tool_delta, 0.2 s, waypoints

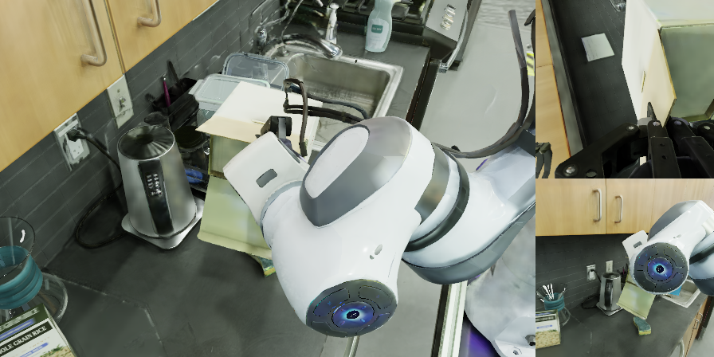R -6 400 494, -19 28 94, -14 94 -31, 3. Camera 801, 0 69 72, 100 0 0

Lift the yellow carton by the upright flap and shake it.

R573423636523506485497
